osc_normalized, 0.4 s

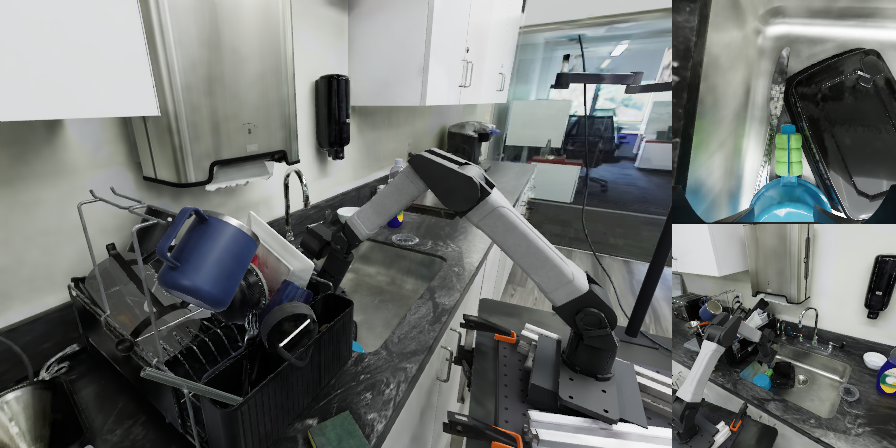R 495 51 114, 39 15 -91, 11 -99 -11, 50. Camera 97 573 620, 53 -77 -35, -82 -57 -1

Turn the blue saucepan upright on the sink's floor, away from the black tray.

[-0.001, 0.003, -0.001, -0.002, -0.003, 0.008, -0.35]
